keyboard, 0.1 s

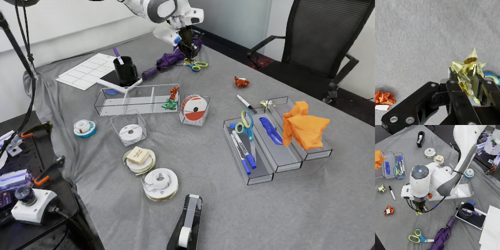R -16 483 951, 15 98 12, -61 0 79, 23. Camera 602, -4 67 74, 100 6 0

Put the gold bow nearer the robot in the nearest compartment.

> a14 f1 s2 j1 x23
